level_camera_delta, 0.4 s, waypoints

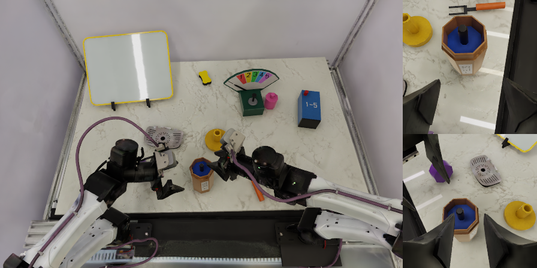R 15 747 341, -82 25 51, 53 0 85, 38. L -97 804 314, 88 42 22, 24 0 -97, 86. Camera 963, -3 87 50, 100 3 0

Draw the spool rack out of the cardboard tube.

R488517490499499500501 L500500500500500500501
